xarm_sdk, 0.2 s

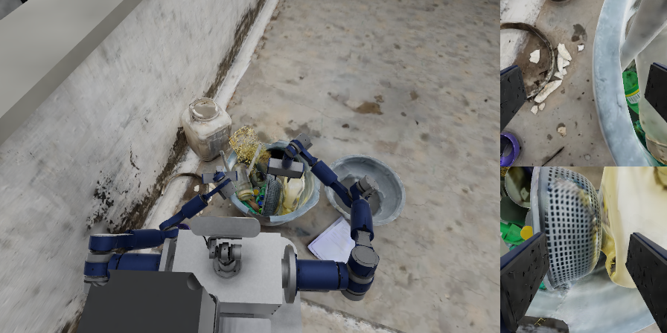R 511 -204 356, 17 -1 -98, -13 -99 -2, 54. L 524 94 317, 48 8 -87, 15 -99 -1, 85. Camera -182 -49 1554, 53 0 -85, 3 -100 2
right.set_servo_cartesian([511.4, -204.2, 355.7, -179.1, -10.0, -7.7])
right.set_gripper_position(534)
left.set_servo_cartesian([524.1, 93.8, 316.9, -179.6, -29.2, 8.2])
left.set_gripper_position(836)

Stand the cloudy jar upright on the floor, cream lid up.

right.set_servo_cartesian([511.3, -204.1, 355.6, -179.1, -10.0, -7.7])
right.set_gripper_position(544)
left.set_servo_cartesian([517.5, 44.6, 296.7, -182.4, -36.3, 13.2])
left.set_gripper_position(846)
